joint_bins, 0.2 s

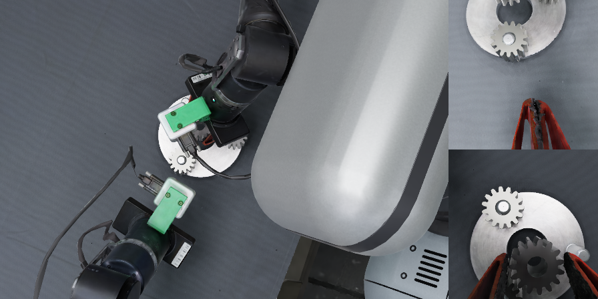R joints 7 152 -41 -55 -90 57, 294 -44 61, 28 29 -91, 74 -67 1, 42. L joints -12 134 -49 27 56 17, 288 91 66, -3 -54 -84, -98 19 -8, 0. Camera 189 119 960, 6 -16 -99, -93 -36 0

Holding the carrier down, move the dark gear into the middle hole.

125 127 127 125 129 126 83 127 128 126 125 128 127 0
